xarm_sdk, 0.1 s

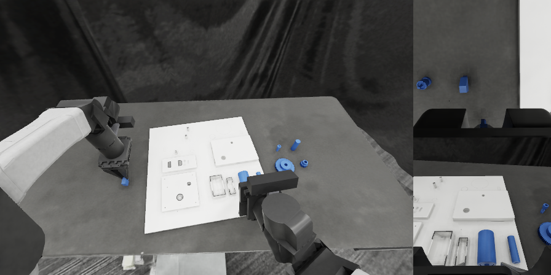R 326 -133 59, 89 9 -44, 10 -99 0, 50. L 408 242 42, 6 -1 -100, -1 -100 1, 9. Camera 157 -11 544, 61 -2 -79, -6 -100 -2
right.set_servo_cartesian([325.6, -133.2, 59.4, -179.8, -63.9, 5.6])
right.set_gripper_position(574)
left.set_servo_cartesian([407.5, 241.6, 42.1, 179.5, -3.5, -0.5])
left.set_gripper_position(103)

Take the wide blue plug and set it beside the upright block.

right.set_servo_cartesian([325.5, -133.5, 59.4, -179.9, -63.9, 5.7])
right.set_gripper_position(571)
left.set_servo_cartesian([403.9, 242.7, 30.9, 179.6, -2.4, -0.6])
left.set_gripper_position(0)
